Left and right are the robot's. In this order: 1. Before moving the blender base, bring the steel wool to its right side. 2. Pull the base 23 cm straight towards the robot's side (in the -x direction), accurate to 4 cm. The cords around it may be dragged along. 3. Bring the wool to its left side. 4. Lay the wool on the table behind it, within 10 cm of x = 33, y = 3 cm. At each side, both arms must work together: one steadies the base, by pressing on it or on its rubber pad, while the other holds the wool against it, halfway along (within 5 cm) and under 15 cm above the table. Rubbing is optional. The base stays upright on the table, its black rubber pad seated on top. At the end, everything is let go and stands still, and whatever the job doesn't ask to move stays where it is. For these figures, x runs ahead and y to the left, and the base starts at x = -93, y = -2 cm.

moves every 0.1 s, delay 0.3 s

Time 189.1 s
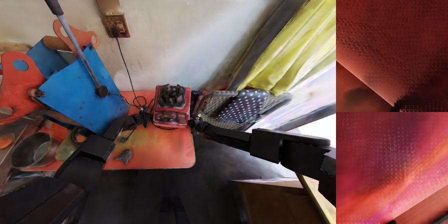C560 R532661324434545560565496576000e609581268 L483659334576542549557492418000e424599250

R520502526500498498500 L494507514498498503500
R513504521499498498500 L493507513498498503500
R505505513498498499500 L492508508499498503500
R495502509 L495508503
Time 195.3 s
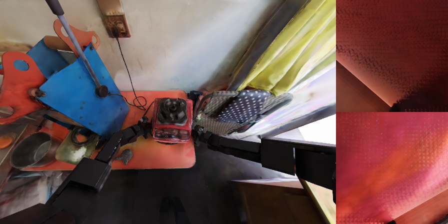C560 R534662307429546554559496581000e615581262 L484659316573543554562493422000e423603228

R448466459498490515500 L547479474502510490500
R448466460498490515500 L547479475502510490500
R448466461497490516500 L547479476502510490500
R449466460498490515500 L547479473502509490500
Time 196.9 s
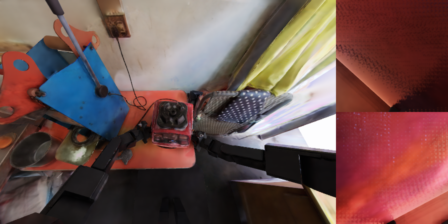C560 R533662299429546554558496581000e617582257 L484658310573542554562493422000e422603222

R451467458497490515500 L546481470501510491500
R452466459497490515500 L546481471501510490500
R452466459497490515500 L547481472501510490500
R451467457497490515500 L546482470501510490500
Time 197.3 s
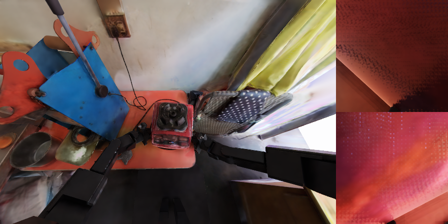C560 R533662297429546554558495581000e617582256 L484658308572541555563494422000e421603220

R451466458498490515500 L546481471501510491500
R452467459497490515500 L546482472501510491500
R451467457497490515500 L546482470501510490500
R451466458497490516500 L546482470500510490500
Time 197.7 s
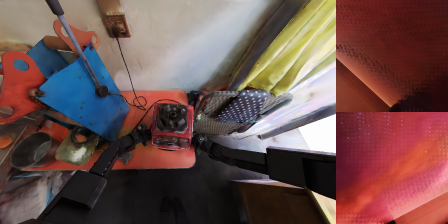C560 R533662295429546554558495581000e617583255 L484658306573541555563493422000e421603218

R451466459497490516500 L546482472500510491500
R451466455497490515500 L546482468500510490500
R452467456497490515500 L546482468500510490500
R452467457496490516500 L546482470500510490500
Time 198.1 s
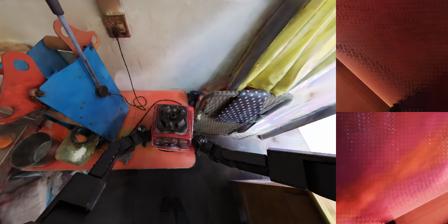C560 R533662293429545554558495581000e618583255 L484658304573541555563494422000e421602216

R452467456496490515500 L546482468500510490500
R453467456496491515500 L546483469500510490500
R453466457496491515500 L546483470500510490500
R453466455497490515500 L545483467500510490500
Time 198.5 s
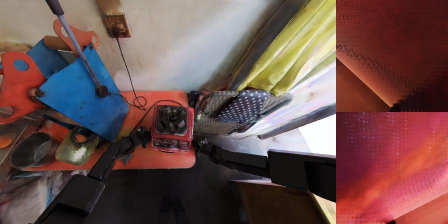C560 R533662292429545553558495582000e618583254 L484658303573541555563494422000e420602215

R453466456497490515500 L545483468500510491500
R453467458496490516500 L545483469500510491500
R452467458496491515500 L545483468500510491500
R453467456497491515500 L544483465500510491500
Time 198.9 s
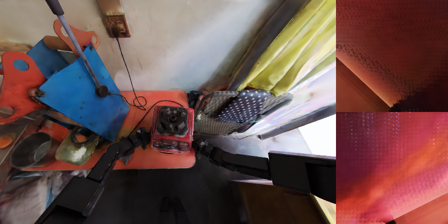C560 R533662289429545553558495582000e618583253 L484658301573541555563493422000e420602214

R453467456497491515500 L545484466500510490500
R453467456496491515500 L545484467500510490500
R454467458496491515500 L546484470500510491500
R454467456496490515500 L546484468500510491500
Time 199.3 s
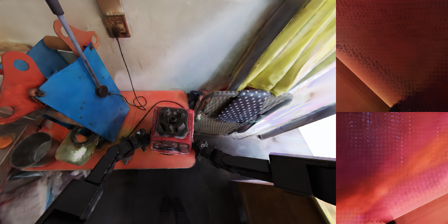C560 R532661287428545553558495582000e618583252 L484657299573541555563494422000e420602212

R454467454496490515500 L546484466500510491500
R454467455496491515500 L546485467499510490500
R455467454496491515500 L546485466499510490500
R454467454496490515500 L545485465499510490500
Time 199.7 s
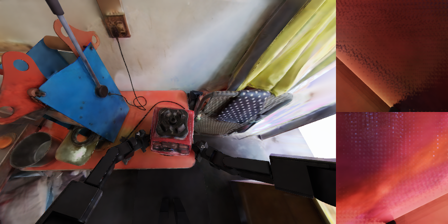C560 R532661286428545553558495582000e619584251 L484657298572541556563494422000e420601211

R455467455496490515500 L545485465499510491500
R455468458496491515500 L545485468499510491500
R455468459496491515500 L546485470499510491500
R456468459496491515500 L547485471499510491500
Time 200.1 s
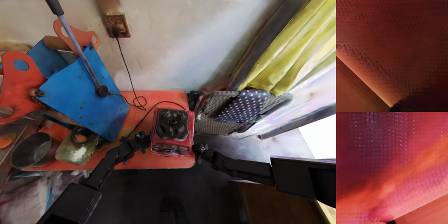C560 R532661284428545553557495582000e619584250 L484657296572540556563494423000e420601209

R500500500500500500500 L500500500500500500500
hold
R499498498 L502499498
R498499496 L502500497
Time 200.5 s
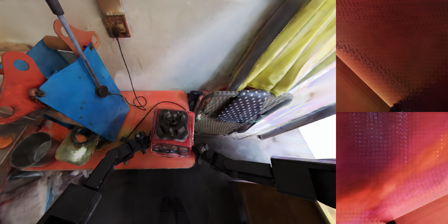C560 R532661283428545553557495582000e619584250 L484657296572541556563494423000e419601209

R498498496 L502500496
R498499496 L502500496
R497498496 L502500496
R498498496 L502500498
R498498496 L502500498
R498498498 L502500498
R498498498 L502500497
R498498498 L502500497
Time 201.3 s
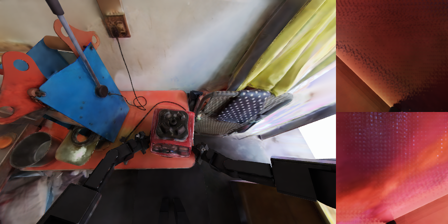C560 R532661283428544553557495582000e619584250 L484657296572540556563494423000e419601209

R501498497 L500502498
R504498496 L498504498
R510498495 L494509497
R515497493 L490513497
R517498499499499500500 L489514501499504503500
R518498505498498499500 L487516504498508505500
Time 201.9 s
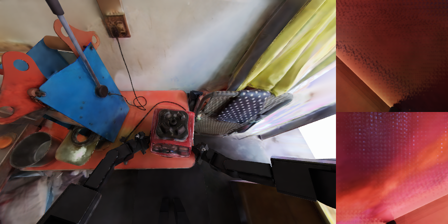C560 R532661283427544553557495582000e619584250 L484657296573538556563494423000e419601209

R519498513497498498500 L489512514499513507500
R519498521498498498500 L490508522501516509500
R520498527500498497500 L491504527502516508500
R520498530501499496500 L490503525502514507500
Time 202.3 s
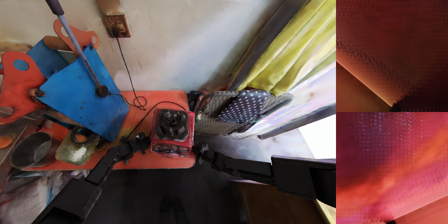C560 R532661283425544550555499584000e619583251 L484660295579538548555493417000e418601215

R519498526501500497500 L490504519501510506500
R514500517501501497500 L493504513500505505500
R510503510501502497500 L495505509501503504500
R507502507 L496504506501501503500
